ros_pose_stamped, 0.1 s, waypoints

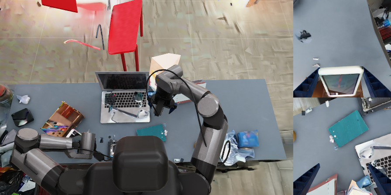R 406 -136 227, -23 8 -97, 34 94 0, 100. L 242 305 75, 17 25 -95, -82 57 0, 78. Camera 0 -45 1351, 39 -1 -92, -3 -100 0
right_pose: {position: {x: 0.4064, y: -0.1356, z: 0.2273}, orientation: {x: -0.171, y: -0.978, z: -0.019, w: 0.121}}
right_gripper: {position: 0.0999}
left_pose: {position: {x: 0.2424, y: 0.3048, z: 0.0746}, orientation: {x: -0.460, y: 0.875, z: 0.069, w: 0.136}}
left_gripper: {position: 0.0777}

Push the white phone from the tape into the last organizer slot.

right_pose: {position: {x: 0.4061, y: -0.1354, z: 0.2272}, orientation: {x: -0.171, y: -0.978, z: -0.020, w: 0.120}}
right_gripper: {position: 0.1007}
left_pose: {position: {x: 0.2501, y: 0.3230, z: 0.0735}, orientation: {x: -0.458, y: 0.875, z: 0.071, w: 0.139}}
left_gripper: {position: 0.0362}
